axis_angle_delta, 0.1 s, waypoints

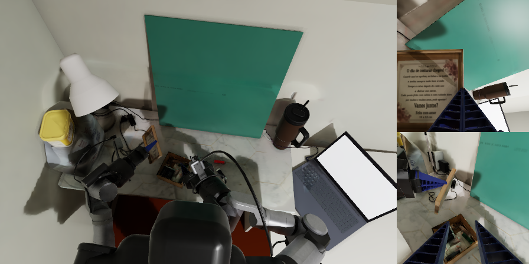R 402 29 216, 72 61 -33, 65 -76 2, 43. L 482 170 197, 85 -48 -20, -5 -46 89, 2. Camera 7 -36 1162, 49 3 -87, 9 -100 2

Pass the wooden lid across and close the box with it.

right position: -0.5 0.6 0.4; rotation: 0.93 -0.32 -0.16 2.8; gripper: 4.4
left position: -0.6 -2.3 0.8; rotation: -0.88 -0.24 0.42 9.6; gripper: 0.0
